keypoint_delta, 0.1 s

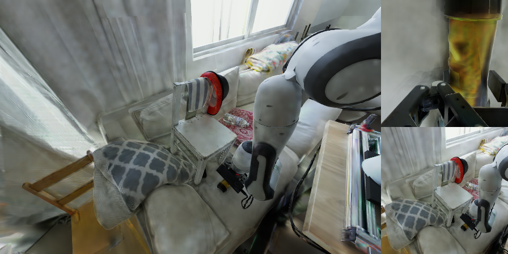R 192 755 346, -7 99 10, -61 -12 79, 53. Camera 790, -4 68 73, 100 6 0

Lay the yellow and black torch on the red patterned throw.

R500421496474496525522506461
